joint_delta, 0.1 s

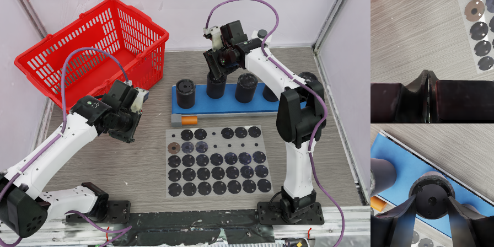R joints 23 118 103 -38 -7 -9, 469 -87 149, 51 36 -78, 57 -82 -1, 44. L joints -31 65 59 -61 -5 -10, 196 196 168, 38 -14 -91, -35 -94 -1, 0. Camera -201 4 945, 50 3 -87, 1 -100 -2

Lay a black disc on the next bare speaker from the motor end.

R499501498503501499496
